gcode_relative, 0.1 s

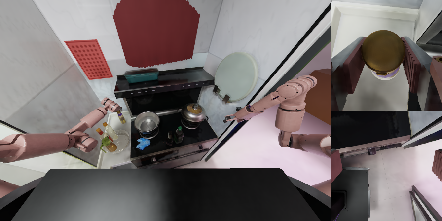R 436 -438 397, 30 0 -95, 4 -100 1, 81. L 705 482 226, 51 23 -83, 36 -93 -3, 33. Base. Camera 59 -1 904, 69 0 -72, 0 -100 0

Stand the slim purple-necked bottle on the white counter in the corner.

T2 G91 G1 X5.8 Y5.4 Z-0.3 A-0.3 B-0.4 C-0.4 S0.0
